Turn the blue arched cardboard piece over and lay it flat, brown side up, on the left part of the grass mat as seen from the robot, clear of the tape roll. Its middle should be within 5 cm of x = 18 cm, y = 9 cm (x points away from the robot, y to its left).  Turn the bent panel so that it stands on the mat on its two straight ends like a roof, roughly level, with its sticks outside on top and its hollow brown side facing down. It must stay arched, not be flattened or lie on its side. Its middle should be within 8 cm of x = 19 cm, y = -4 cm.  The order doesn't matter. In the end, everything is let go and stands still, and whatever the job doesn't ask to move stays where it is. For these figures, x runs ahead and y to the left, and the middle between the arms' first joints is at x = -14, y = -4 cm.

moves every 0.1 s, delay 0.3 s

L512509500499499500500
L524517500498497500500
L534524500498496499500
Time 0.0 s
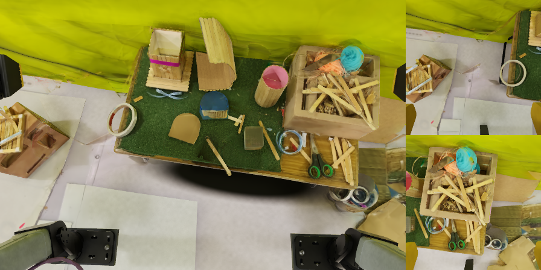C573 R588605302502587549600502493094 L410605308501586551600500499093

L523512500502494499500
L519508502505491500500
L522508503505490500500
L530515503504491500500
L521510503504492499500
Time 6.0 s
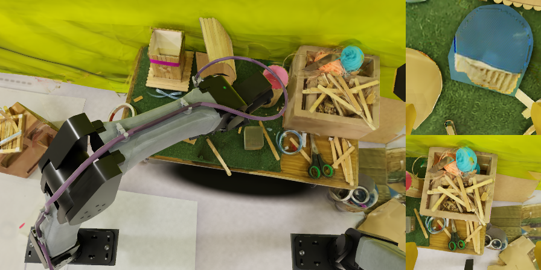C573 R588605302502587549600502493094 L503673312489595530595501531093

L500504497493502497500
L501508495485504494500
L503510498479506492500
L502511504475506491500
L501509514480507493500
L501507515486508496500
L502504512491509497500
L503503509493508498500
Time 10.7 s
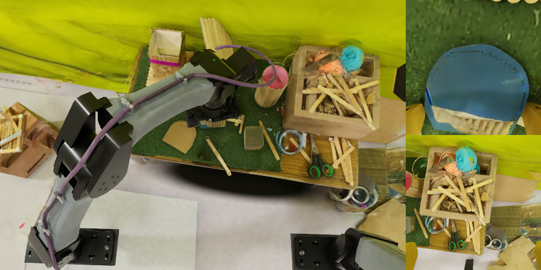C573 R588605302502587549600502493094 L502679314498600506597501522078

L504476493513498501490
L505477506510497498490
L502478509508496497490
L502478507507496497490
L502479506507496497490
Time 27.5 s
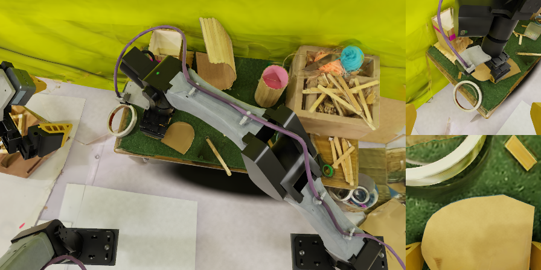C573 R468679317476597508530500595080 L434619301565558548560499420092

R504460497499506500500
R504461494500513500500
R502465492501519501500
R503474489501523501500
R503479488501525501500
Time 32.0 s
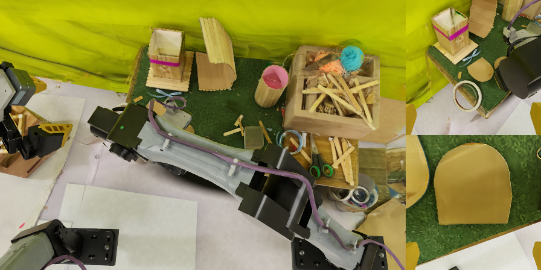C573 R477672293515597519585498447091 L434619301565558548560499420092

R496528497494502504488
R497521501495502505494
R497515504496501505500
R503511509497497504500
R508508514497492504500
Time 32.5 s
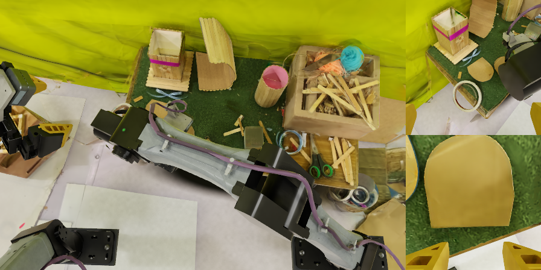C573 R477676292514598517585497447040 L434619301565558548560499420092

R513507516497488504500
R513501518498485504500
R515501519499487503500
R515502519499489502500
R510503514499492502500
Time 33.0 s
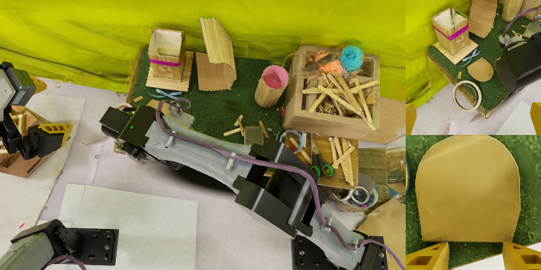C573 R479678294511598515589497455040 L434619301565558548560499420092

R508503510500495502500
R506501506
R505500503
R511486501501496500500
R518472500502493498500
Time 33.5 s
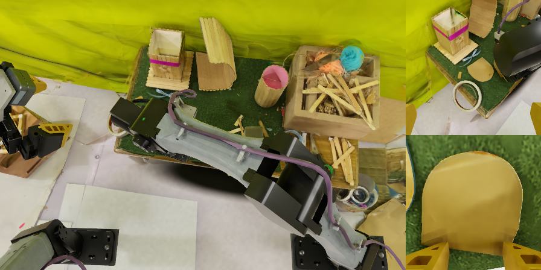C573 R481678296509598516593497464040 L434619301565558548560499420092

R530472502502487496500
R539474505502483495500
R545479509502480495500
R545484512502478495500
R528487511502483499500
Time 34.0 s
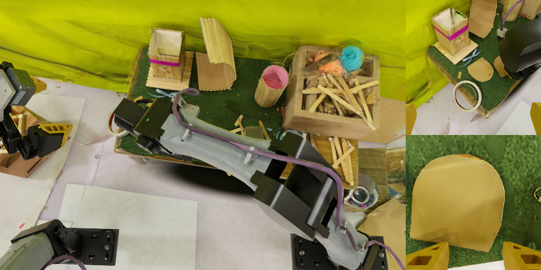C573 R488675295512598516596493472040 L434619301565558548560499420092

R520488512503483501500
R516489512504483502500
R518489511504483502500
R512488512504488503500
R508488512505490504500
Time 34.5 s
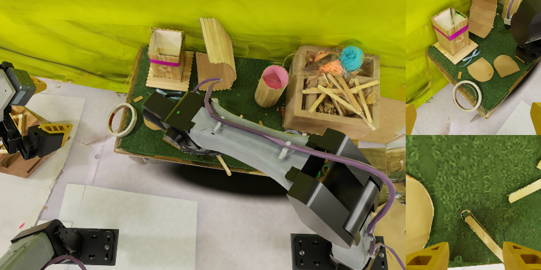C573 R503673296518597516598483492040 L434619301565558548560499420092

R507489511504491504500
R509490509504491504500
R508489510504492504500
R507489510505493504500
R506490510505493504500
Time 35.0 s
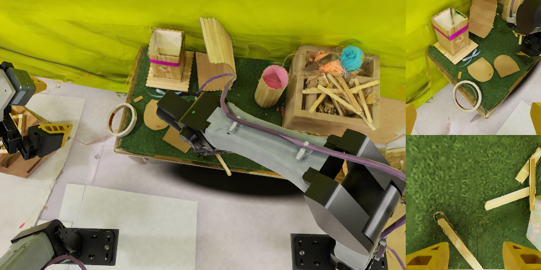C573 R509673297519597518598480504040 L434619301565558548560499420092

R506491510504493504500
R505490510504494505500
R502490509504496505500
R499490508505497506500
R498490507505498506500
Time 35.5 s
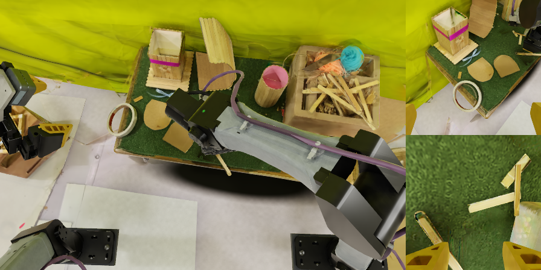C573 R512673298520596519597478512040 L434619301565558548560499420092

R498491507505499506500
R497490507505499506500
R497491507504499505500
R498495505502500503500
R499500502
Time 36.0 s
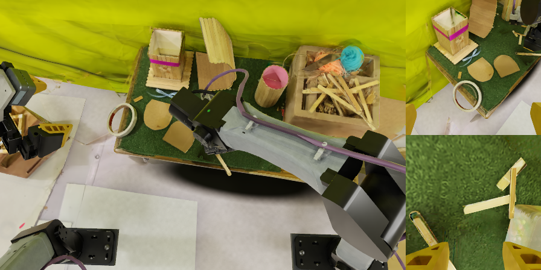C573 R513671298517596521597480513040 L434619301565558548560499420093

R500502500
R500502499
R500502499
R501502499
R501502499
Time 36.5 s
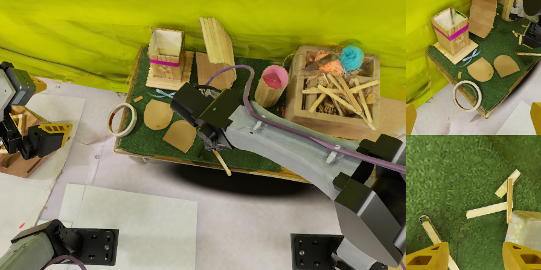C573 R512670300514596523598482513040 L434619301565558548560499420093

R500502499
R501502499
R501502499
R500502499
R503511500495496497466
R505519501490492495466
R506527501488491495485
R504530499487491496500
R498520498490493499500
R494512499494495501500
R492507504496497502500
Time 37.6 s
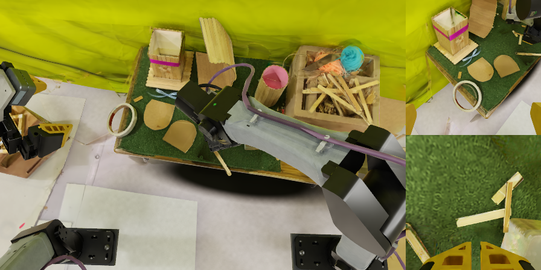C573 R516676301519597517596478520003 L434619301565558548560499420093

R492505510497498502500
R491504516498499502500
R492503518
R492503516498499501500
R494503509497498501500
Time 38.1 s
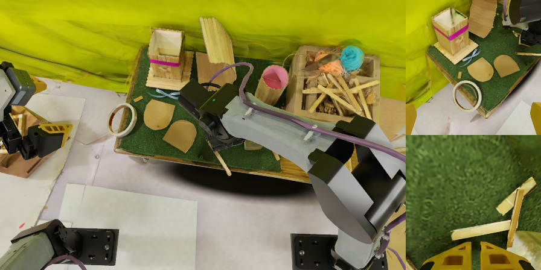C573 R516678303519597514595478524003 L434619301565558548560499420093

R496504506496498500500
R498504505496499500500
R498504506496499500500
R499504506496499499500
R499505505496499499500
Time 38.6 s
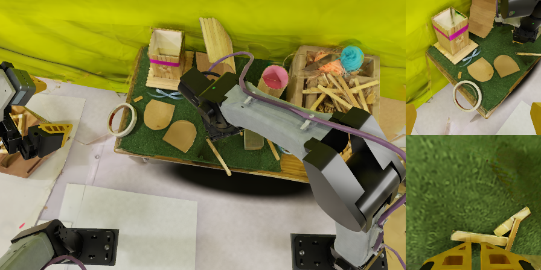C573 R514678309517597515595480524003 L434619301565558548560499420093

R499505503496499499500
R499505500495499499500
R499505498495499499500
R499505497495499499500
R499505496495500499500
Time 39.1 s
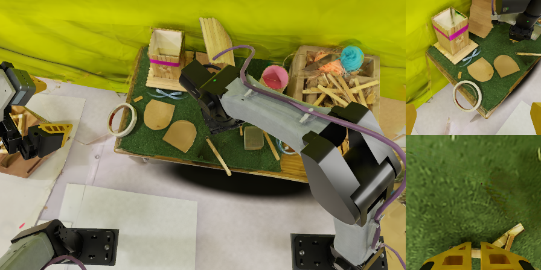C573 R515678312517597516595480524003 L434619301565558548560499420093

R499505495496500499500
R499504495496500499500
R500504495497500500500
R500503495497500500500
R500503496
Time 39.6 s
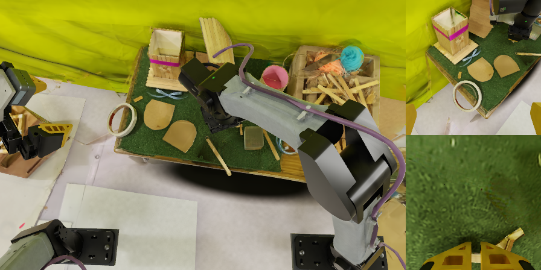C573 R514678313517597515595479525003 L434619301565558548560499420093

R500503496
R500503496
R500503496
R501503496
R501503497
R501503497
R501502497
R501502497
R502502498
R502502498
R502502498
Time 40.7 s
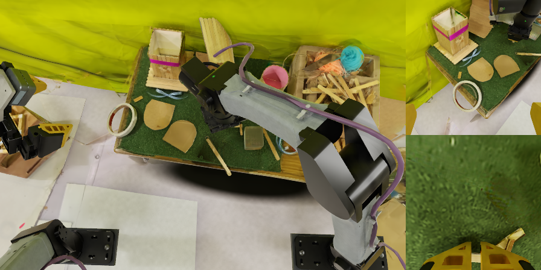C573 R514678313517598513595480524003 L434619301565558548560499420093

R501502498
R501502498
R502502498
R501494498
R501486498
R500482486501502499500
R498479477505505500500
R482478478507511503500
R468477480506516505500
R464477492507517507500
R458477500508520508500
R457479500508523508500
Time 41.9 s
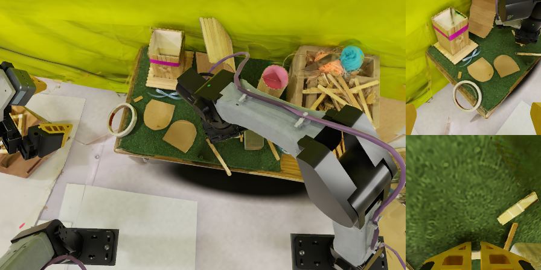C573 R512678301520598506596479521003 L434619301565558548560499420093

R462481501507520507500
R463482500507522507500
R464482500508524507500
R462483502508527508500
R462484501509528509500
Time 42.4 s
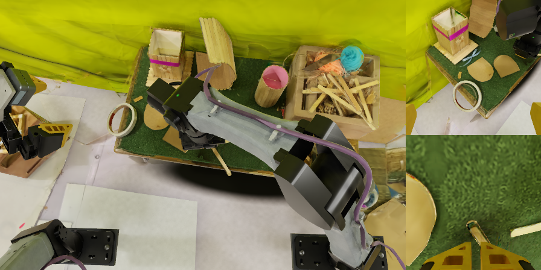C573 R499676297516599501599484500003 L434619301565558548560499420093

R463484502509528509500
R466484503508527508500
R471484505508522508500
R475485505508518507500
R478485505508515506500
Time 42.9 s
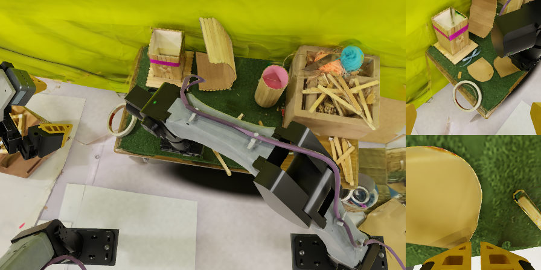C573 R487676293512599498595488470003 L434619301565558548560499420093

R477485506509512507500
R478485507509510507500
R479485507509509507500
R478486509509509507500
R478486509509508507500
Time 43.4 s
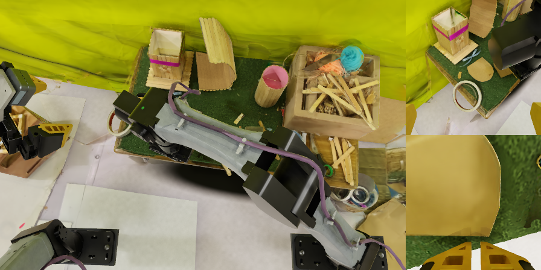C573 R482677290510599496589489455003 L434619301565558548560499420093

R478485510509507507500
R481484511509505507500
R483483512509504507500
R485483513509503506500
R485483513509502506500
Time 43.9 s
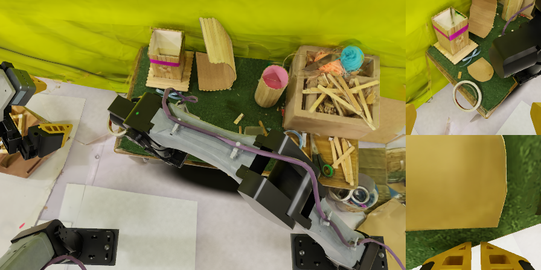C573 R480678289510599496585490449003 L434619301565558548560499420093

R485482513509501506500
R486483512509501506500
R488485511508501505500
R492488510507501504500
R493488510506500504500
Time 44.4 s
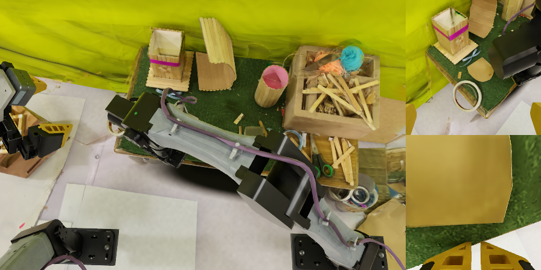C573 R478677290508600497584492447003 L434619301565558548560499420093

R495490508505500503500
R496491506504500503500
R497492504502500503500
R498492502
R499493501
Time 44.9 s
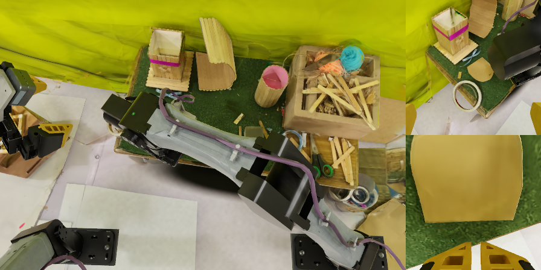C573 R477676292507600502584495446003 L434619301565558548560499420093

R500495500
R501498500
hold
R501502499
R501502499
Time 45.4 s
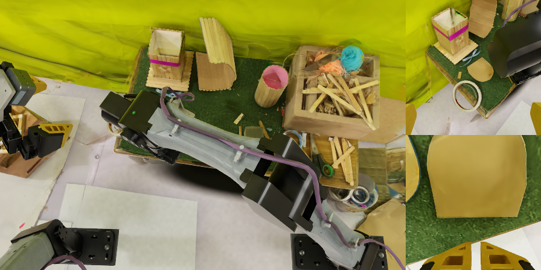C573 R476674292504600504584498446003 L434619301565558548560499420093

R501502499
R501502499
R501502498
R501502498
R500502498
R501501498
R502506500499499500533
R503510501498499500533
R503512501498499500517
R502511502
R501511502498500501500
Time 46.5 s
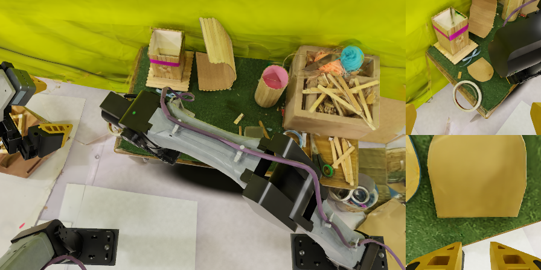C573 R476675292505600503584498446035 L434619301565558548560499420093

R501512502
R501512502498499501500
R501513501
R501511501
R501508501
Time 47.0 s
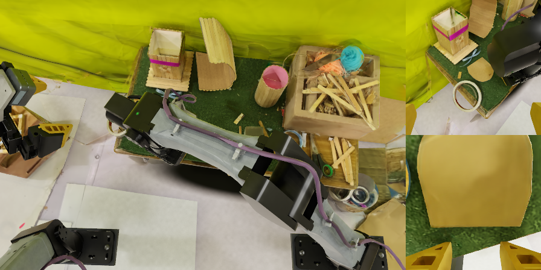C573 R476678292503600502584498447036 L434619301565558548560499420093

R501507500
R502507500
R503507500
R503507500
R503507500
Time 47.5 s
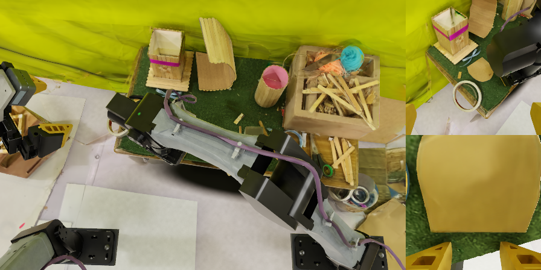C573 R476679293502600502585499447036 L434619301565558548560499420093

R502506500
R502506500
R502506500
R502506500
R502505500
R502505500
R502505500
R502505500
R502505500
R502505500
R502505500
R501505500
R501505500
R501504500
R505504504
R509504509499499499500
R513504512499495499500
R517504515500492499500
R518504516502491498500
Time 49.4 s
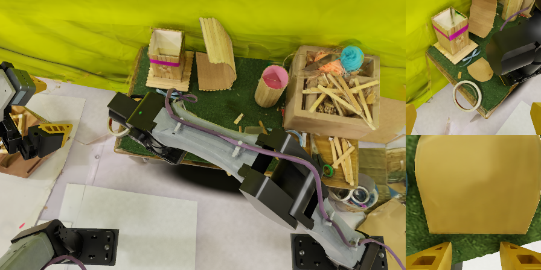C573 R476679293501600500585499448036 L434619301565558548560499420093

R516504513502493497500
R514504512503493496500
R514504511503493496500
R516504513503493496500
R518504514503493496500
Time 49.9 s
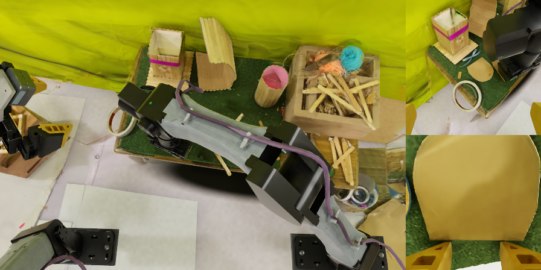C573 R479679295498600498589500455036 L434619301565558548560499420093

R518504515503493495500
R516504513504495495500
R514504510504497495500
R512504508503499495500
R511505507503500495500
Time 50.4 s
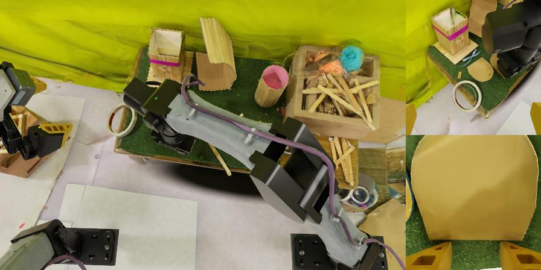C573 R481679298498600498593501463036 L434619301565558548560499420093

R511504507503500495500
R512504507503500495500
R511505507503500495500
R511505507503500495500
R511504507503500495500
R511504507503500495500
R511504507503501495500
R511505507503501495500
R511504508503501495500
R511502506503501495500
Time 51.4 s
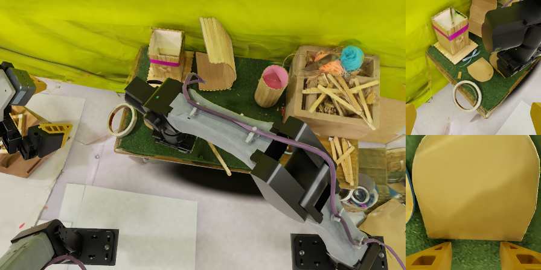C573 R481679298498600498594502465036 L434619301565558548560499420093

R511500506503501495500
R511498505503501495500
R510496504503501495500
R509491500503501495500
R507486496503501495500
R507470495504501495500
R507454493505501494500
R520454496508494494500
R529458497512487496500
R542465497514481495500
R542467503516477497500
R520469510515482502500
R515471514515483503500
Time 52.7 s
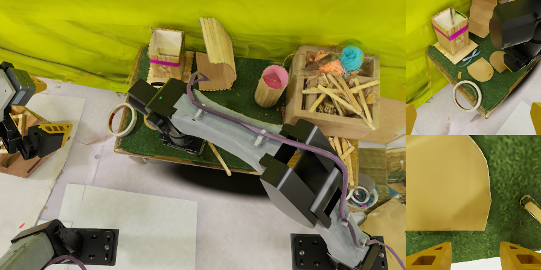C573 R493675294510600501596491472036 L434619301565558548560499420093

R514474515515483503500
R518475512514483502500
R509473512513488503500
R504472514513489504500
R503474513512490504500
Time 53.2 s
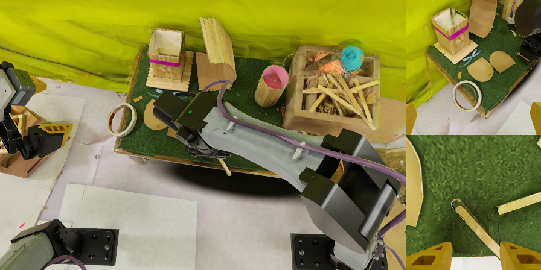C573 R506674293513599511599488493036 L434619301565558548560499420093

R506475510511491504500
R504475511511493504500
R502474511511493504500
R501475511511494504500
R502475510510494504500
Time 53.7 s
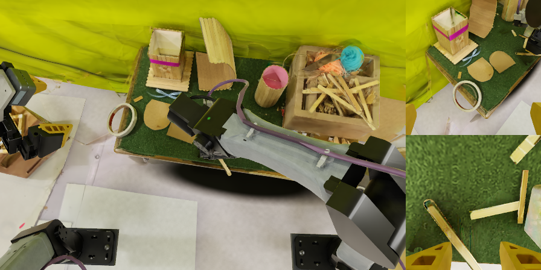C573 R511673294512598518599487504036 L434619301565558548560499420093

R502475510510494504500
R499475511509496504500
R495475510509497505500
R493476510508498505500
R493476509508499505500
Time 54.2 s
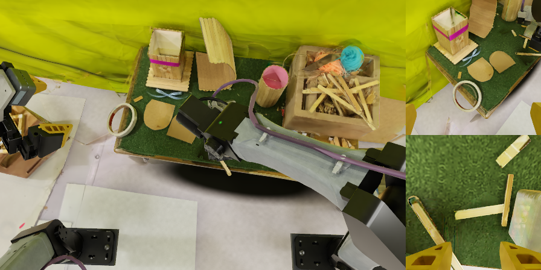C573 R514672294512597521598486510036 L434619301565558548560499420093

R494476508508500505500
R494476508508500505500
R494479507507500504500
R495486505505500503500
R497494503
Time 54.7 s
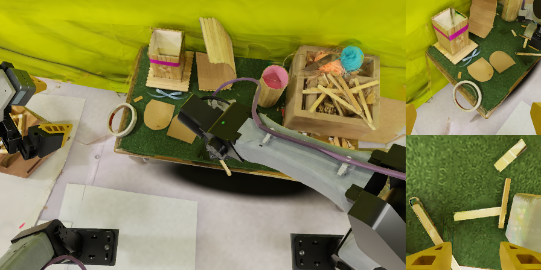C573 R514670295510596524599487511036 L434619301565558548560499420093

R497497502
R497497502
R497497502
R497498502
R497498501
